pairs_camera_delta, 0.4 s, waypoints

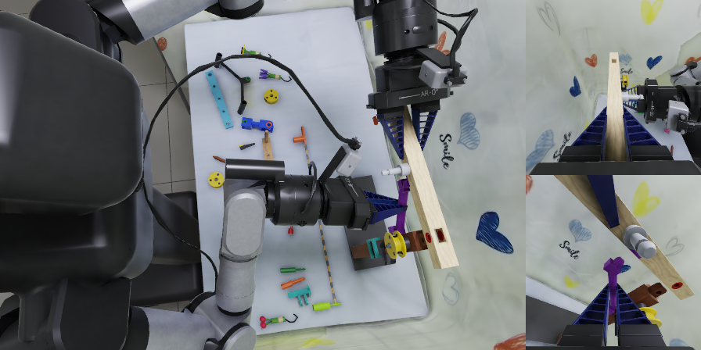R 246 54 597, 99 -2 12, 11 48 -87, 13. L 240 -37 542, 16 97 19, -99 17 -4, 26. Camera 970, 0 -27 -96

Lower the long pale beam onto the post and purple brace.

R: position x=+0 y=+0 z=+0 grip=-13 | L: position x=-2 y=+4 z=+6 rotation rx=+0.0 ry=-0.1 rz=+0.2 grip=-14
